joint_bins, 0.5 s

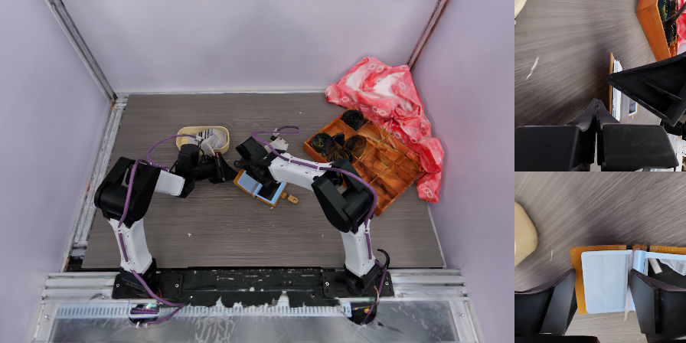R joints 43 115 77 -22 22 73, 369 -5 34, 59 5 -80, -46 -80 -39, 72. L joints -19 113 45 36 35 -36, 361 56 24, 46 -78 -43, -30 -59 75, 0. Camera -158 -29 966, 49 1 -87, -1 -100 -2

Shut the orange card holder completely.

127 128 128 128 126 128 201 129 129 128 129 129 128 0
